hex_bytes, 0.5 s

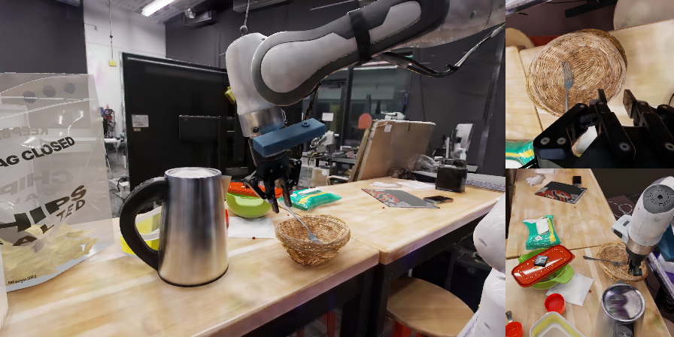R 72 174 553, 28 95 11, -87 31 -39, 29. Camera 323, 1 17 99, 100 -4 0

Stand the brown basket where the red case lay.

88C8D58638CD7CC798A95
